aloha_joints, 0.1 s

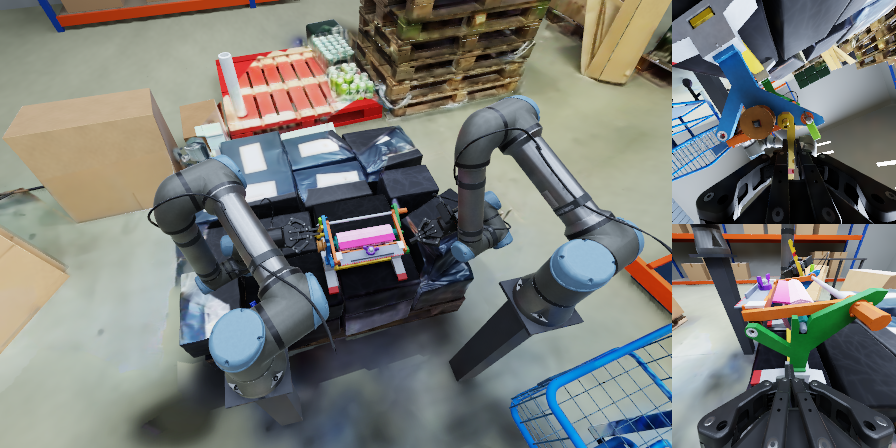R joints -71 -160 -132 49 144 -57, 366 -183 115, 0 86 -50, 100 0 0, 0. L joints -66 -170 -103 -272 -27 -150, 415 173 216, -3 -100 2, 89 -2 45, 12. Camera -264 245 1146, 59 -12 -79, -22 -98 -1
[-1.160, -2.967, -1.791, -4.741, -0.465, -2.612, 0.14, -1.239, -2.795, -2.296, 0.848, 2.517, -1.003, 0.00]

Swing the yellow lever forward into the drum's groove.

[-1.157, -2.966, -1.794, -4.724, -0.471, -2.566, 0.00, -1.239, -2.794, -2.296, 0.848, 2.517, -1.003, 0.00]
